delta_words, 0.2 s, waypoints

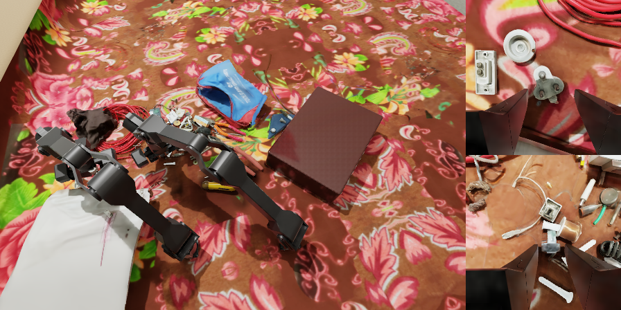R -283 823 469, -15 96 22, 83 0 56, 28. L -489 789 379, -4 99 13, 94 0 34, 50. Camera 844, -2 87 49, 100 2 0

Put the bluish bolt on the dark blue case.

R down 5 away 2 tipaway 0 open 1 L up 19 near 2 tipaway 0
